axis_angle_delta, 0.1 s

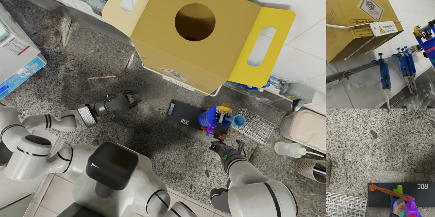R 244 -280 314, 21 -2 -98, -10 99 -4, 14. L 292 73 168, 64 -75 14, -64 -63 -44, 32. Camera 216 -84 933, 10 4 -99, 41 -91 0

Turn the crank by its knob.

right position: 0.1 -0.7 1.8; rotation: 0.46 -0.20 -0.86 0.4; gripper: 0.9
left position: 0.0 0.0 0.0; rotation: -0.92 -0.30 -0.25 0.1; gripper: 3.3
